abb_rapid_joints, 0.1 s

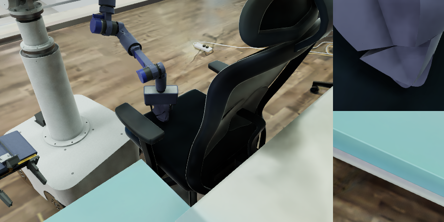R joints -85 69 106 -133 19 28 -10, 428 -425 813, 92 -1 -40, 11 -95 28, 82. L joints 31 115 -76 -62 29 98 -152, 304 255 560, -19 24 -95, 78 63 0, 82. Camera 906 -510 1353, -46 62 -64, 80 60 0
T_ROB_R: MoveAbsJ [-84.7,68.8,106.4,-132.9,19.3,28.3,-9.8], vmax, fine, tool0;
T_ROB_R: g_MoveTo 82.0;
T_ROB_L: MoveAbsJ [30.7,115.2,-76.0,-61.5,28.6,98.1,-152.4], vmax, fine, tool0;
T_ROB_L: g_MoveTo 82.0;

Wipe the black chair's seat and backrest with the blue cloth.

T_ROB_R: MoveAbsJ [-84.8,69.0,106.2,-132.7,19.1,28.1,-9.9], vmax, fine, tool0;
T_ROB_L: MoveAbsJ [30.1,115.2,-76.5,-59.5,28.5,96.8,-153.3], vmax, fine, tool0;
T_ROB_L: g_MoveTo 81.3;
